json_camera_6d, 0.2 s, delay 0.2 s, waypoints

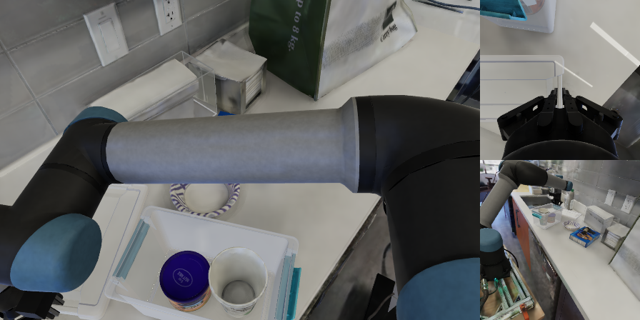R -307 236 524, 0 64 77, -11 76 -64, 11. Camera 607, 0 -64 -77
{"arm": {"position": [-0.307, 0.236, 0.524], "rotation": [0.994, 0.085, -0.075, -0.114, 0.760, -0.639], "gripper": 0.011}}

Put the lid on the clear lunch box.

{"arm": {"position": [-0.310, 0.145, 0.416], "rotation": [0.964, 0.204, -0.172, -0.267, 0.734, -0.625], "gripper": 0.000}}
